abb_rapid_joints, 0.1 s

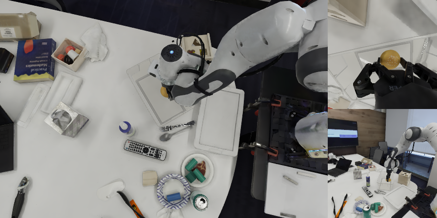R joints -12 51 2 -104 -3 156 -40, 619 -109 79, 1 -1 -100, -50 86 -1, 72. Camera 569 233 992, 5 -26 -96, -98 -20 0
MoveAbsJ [-12.2,51.3,1.8,-103.7,-2.8,155.7,-39.8], vmax, fine, tool0;
g_MoveTo 72.0;

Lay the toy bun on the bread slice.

MoveAbsJ [-9.9,39.2,2.0,-111.2,-1.9,150.4,-35.6], vmax, fine, tool0;
g_MoveTo 31.7;
